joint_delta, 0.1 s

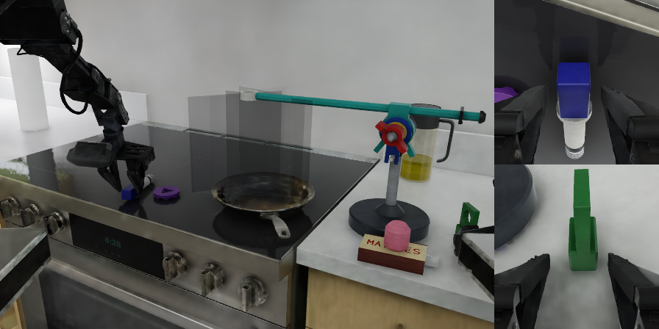R joints -28 67 36 -30 -82 -5, 400 -390 16, 94 4 -34, 3 -100 -2, 45. L joints -3 65 -37 -2 48 -167, 606 266 30, 22 -3 -98, 21 98 1, 41. Camera -290 7 397, 94 0 -33, 0 -100 0

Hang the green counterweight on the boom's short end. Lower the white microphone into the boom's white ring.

R506504485510505504499 L499511488501499499499
